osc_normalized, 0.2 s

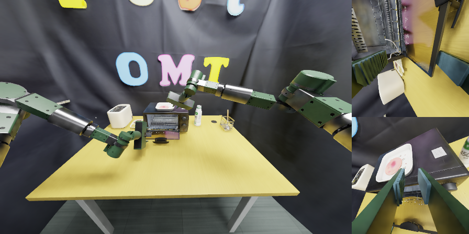R 788 3 253, 81 23 -54, 0 -92 -40, 22. L 690 206 78, 82 -1 -57, -57 1 -82, 85. Base. Camera 129 1 491, 90 0 -44, 0 -100 0

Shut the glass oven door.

[-0.010, -0.023, -0.009, -0.014, 0.001, -0.008, 0.49, -0.005, -0.034, 0.002, -0.001, -0.001, -0.008, -0.98, 0.000, 0.000, 0.000]
